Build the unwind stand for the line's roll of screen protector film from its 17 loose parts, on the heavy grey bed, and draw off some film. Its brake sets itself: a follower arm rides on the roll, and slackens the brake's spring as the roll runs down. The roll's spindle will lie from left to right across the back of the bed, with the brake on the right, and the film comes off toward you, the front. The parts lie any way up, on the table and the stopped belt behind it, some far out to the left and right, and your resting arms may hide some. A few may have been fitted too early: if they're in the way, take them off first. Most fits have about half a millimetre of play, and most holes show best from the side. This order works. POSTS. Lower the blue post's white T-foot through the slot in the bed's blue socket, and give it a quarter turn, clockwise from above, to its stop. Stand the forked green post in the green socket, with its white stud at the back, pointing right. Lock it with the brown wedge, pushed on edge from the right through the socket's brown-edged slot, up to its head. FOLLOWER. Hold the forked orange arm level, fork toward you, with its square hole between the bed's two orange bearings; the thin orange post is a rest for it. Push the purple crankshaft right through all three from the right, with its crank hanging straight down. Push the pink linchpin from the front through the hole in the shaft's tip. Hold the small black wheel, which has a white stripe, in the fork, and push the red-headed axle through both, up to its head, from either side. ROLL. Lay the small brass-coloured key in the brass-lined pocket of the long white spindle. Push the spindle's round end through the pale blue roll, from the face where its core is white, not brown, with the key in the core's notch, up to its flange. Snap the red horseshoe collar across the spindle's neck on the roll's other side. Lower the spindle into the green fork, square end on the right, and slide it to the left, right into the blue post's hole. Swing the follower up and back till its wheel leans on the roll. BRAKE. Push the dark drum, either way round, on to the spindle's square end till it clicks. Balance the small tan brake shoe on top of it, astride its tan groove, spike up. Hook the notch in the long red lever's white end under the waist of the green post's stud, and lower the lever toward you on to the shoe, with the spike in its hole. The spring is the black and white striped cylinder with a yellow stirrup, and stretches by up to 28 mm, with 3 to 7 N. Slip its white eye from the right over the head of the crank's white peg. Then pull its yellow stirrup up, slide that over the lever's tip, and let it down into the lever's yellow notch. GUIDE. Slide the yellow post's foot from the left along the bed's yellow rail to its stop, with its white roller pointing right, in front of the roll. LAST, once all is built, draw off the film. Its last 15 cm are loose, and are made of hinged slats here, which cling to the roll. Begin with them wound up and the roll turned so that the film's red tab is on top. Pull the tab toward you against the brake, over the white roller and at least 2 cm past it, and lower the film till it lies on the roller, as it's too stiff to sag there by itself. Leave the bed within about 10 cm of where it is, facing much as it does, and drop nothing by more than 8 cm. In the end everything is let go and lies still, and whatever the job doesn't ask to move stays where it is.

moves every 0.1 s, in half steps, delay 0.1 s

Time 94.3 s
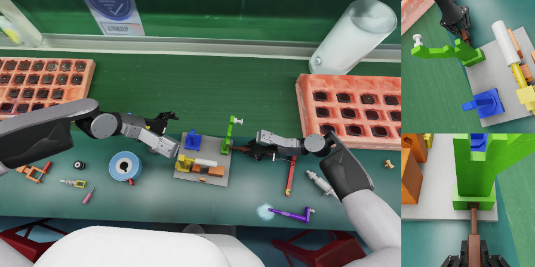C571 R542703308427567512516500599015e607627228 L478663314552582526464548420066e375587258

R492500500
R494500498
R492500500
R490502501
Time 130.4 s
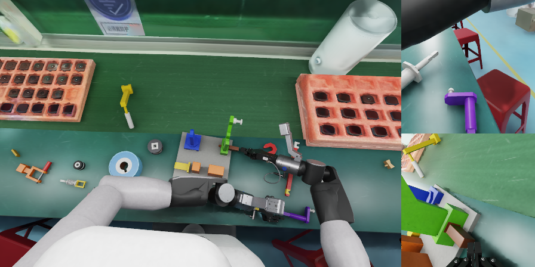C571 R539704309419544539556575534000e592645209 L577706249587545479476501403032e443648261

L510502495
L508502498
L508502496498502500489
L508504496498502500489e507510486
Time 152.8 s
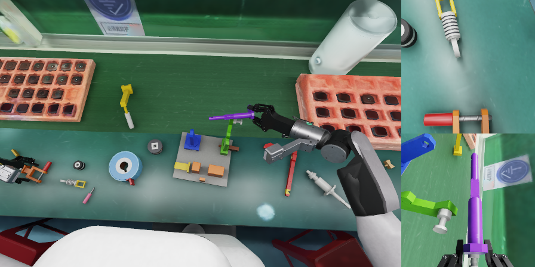C571 R539656329425536555493412548026e607628215 L337707284521598494464502407055e369607236

hold
hold
hold
L502502500500500500475
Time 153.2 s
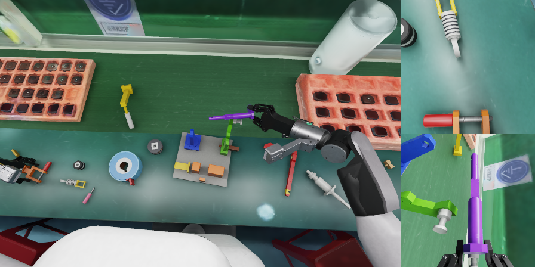C571 R539656329425536555493412548026e607628215 L337707284521598494464502407055e369608236

L504502500498500500475
L502500500498500500483
L502500502500500500485
L502502502502500500485
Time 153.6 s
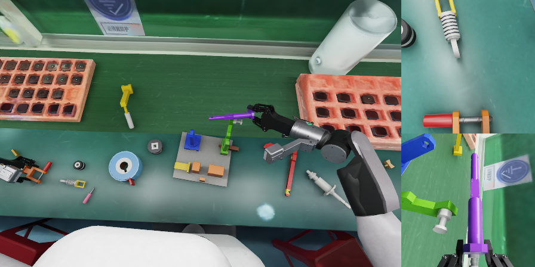C571 R539656329425536555493412548026e607628215 L337707284521598493464501407046e369608236

L502500500500500500485
hold
hold
hold
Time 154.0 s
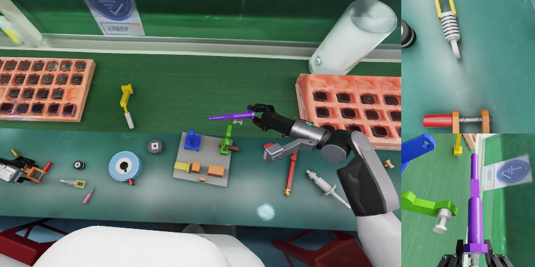C571 R539656329425536555493412548026e607628215 L337707283521598493464501407046e369607236

hold
L500460502
L500420502
L492396500
L494396500
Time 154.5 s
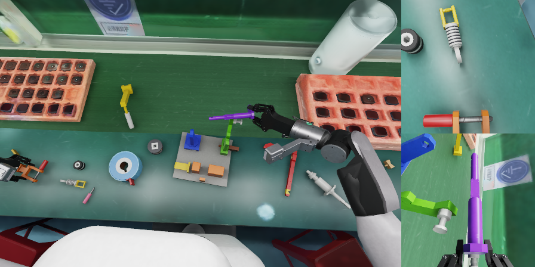C571 R539656329425536555493412548026e607628215 L338698283521597493464501407046e367602233

L496438502
L496476502
hold
hold
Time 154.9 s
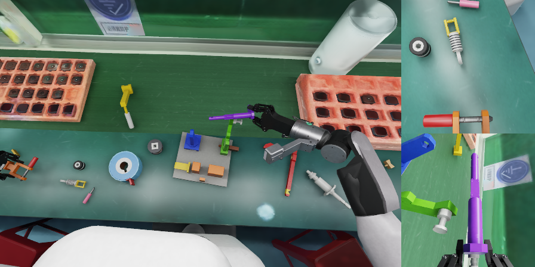C571 R539656329425536555493412548026e607628215 L337688284521598493464501407046e365596229

L496498500
L498498500
hold
hold
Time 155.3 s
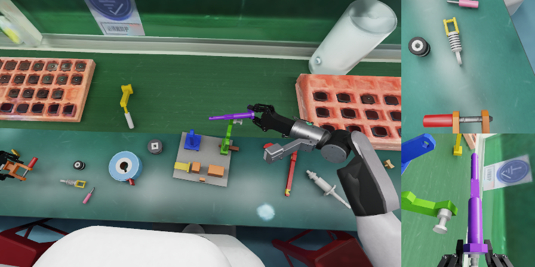C571 R539656329425536555493412548026e608627214 L337688284521598493464501407046e365596229

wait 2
R523474485
R546450467
R558442458
R557448454
R534474470
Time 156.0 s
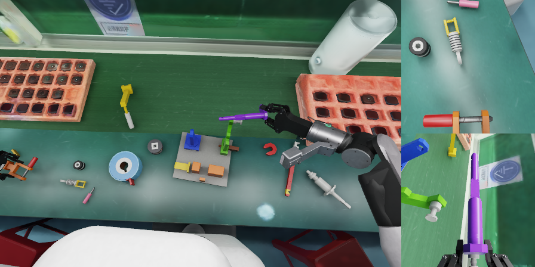C571 R547645323424535555494412547026e612619209 L337688284521598493464501407046e365596229

R513500487
R500508494
hold
hold
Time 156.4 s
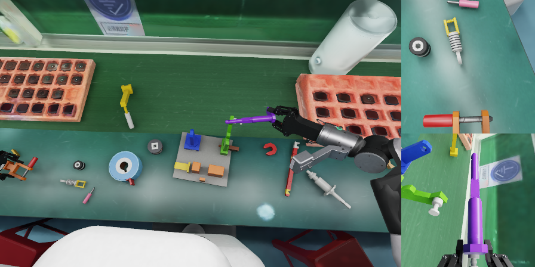C571 R550643321425536555493412548026e612616205 L337688284521598493464501407046e365596229

hold
R500506498496504504490e498506494
R501526490487512513490e489518481
R505556478471522524490e476534461
R506586460454532537490e460546438
R504608438441540548490e445550417
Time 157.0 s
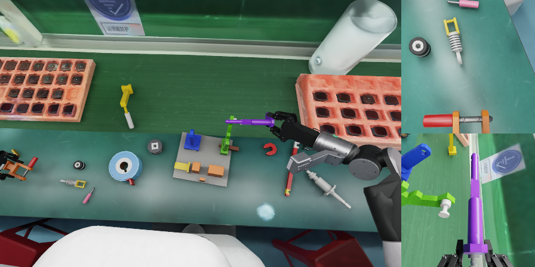C571 R551651318427535559509420560026e609620199 L337688284521598493464501407046e365596229

R498624408431544554490e428546398
R491628380422546561490e411534383
R481620357416548567490e396516374
R470602342414548571490e386494375
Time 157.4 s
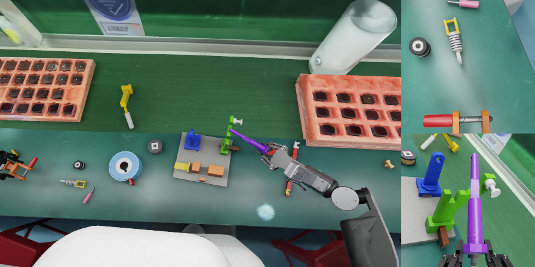C571 R550674299431538562555471578026e594628180 L337688284521598493464501407046e365596229

R460574334416546573490e379472381
R454542340424544573490e377454393
R455514358436542568490e380442411
R463496382448538561490e390438431
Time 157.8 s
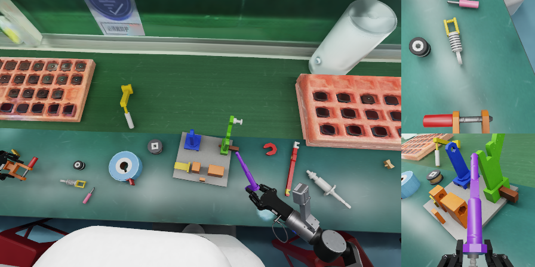C571 R541687267431537562572545553026e571623158 L337688284521598493464501407046e365596229

R472484410459532551490e407442452
R482480437470526538490e430452468
R490484463483516523490e457468483
R495494484493506508490e482486493
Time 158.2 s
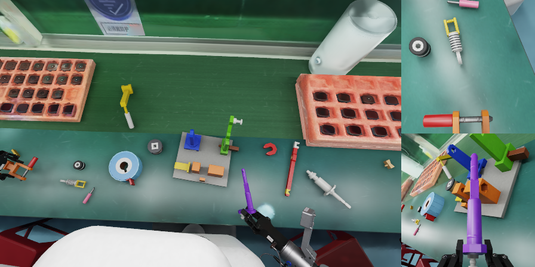C571 R536683251433531567559577524026e555614149 L337688284521598493464501407046e365596229

hold
hold
hold
hold
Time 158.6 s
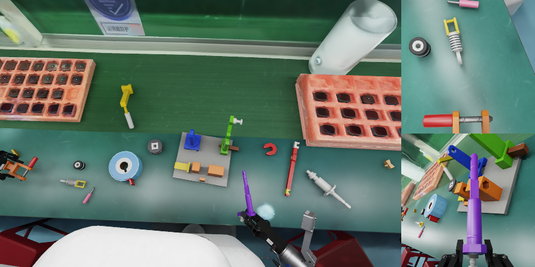C571 R535683250433531567558579521026e553612148 L337688284521598493464501407046e365596229

L513504509502502496490e500504504
L550512537505504490490e503512512
L607524574509510483490e508522528
L669526610511518475490e513530543
L722514631512526467490e518532563
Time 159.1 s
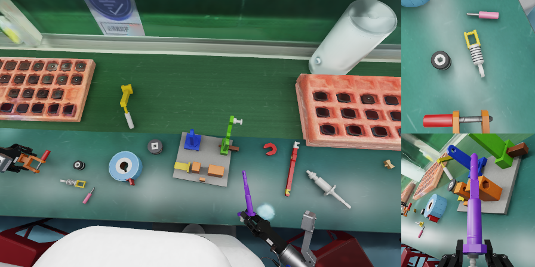C571 R535683250433531567558579521026e553612148 L351690294528596497461508408046e366598232

L765490640516532465490e527528579
L794460630516538465490e533518588
L687466573509526479490e524508559
L696450554507530484490e528498564
